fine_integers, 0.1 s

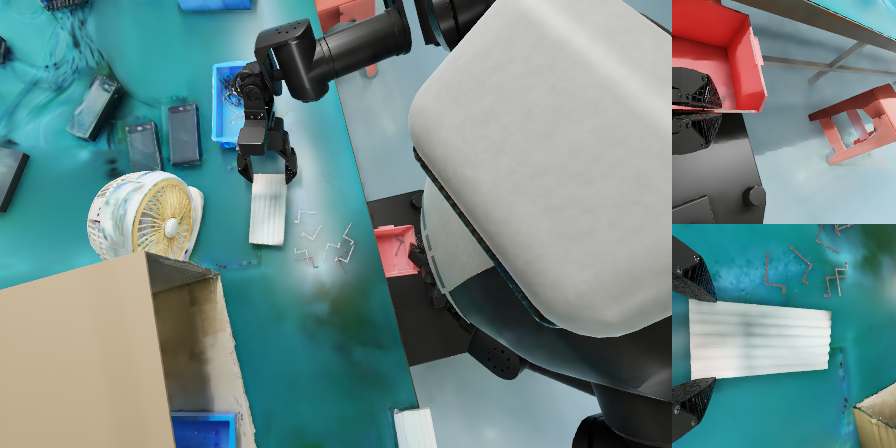R 324 -272 21, 15 47 -87, 97 -25 3, 73. L 11 -58 -84, 19 -73 -66, -92 11 -38, 3. Camera 237 34 872, -5 -20 -98, -97 23 0
32378,-27193,2102,-22001,-17110,-6133,7342,1097,-5790,-8384,15731,-20822,10915,276

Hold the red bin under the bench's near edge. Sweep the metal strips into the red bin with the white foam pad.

32626,-27211,1528,-21974,-17134,-6141,4974,1273,-7564,-8100,15565,-20838,10986,0
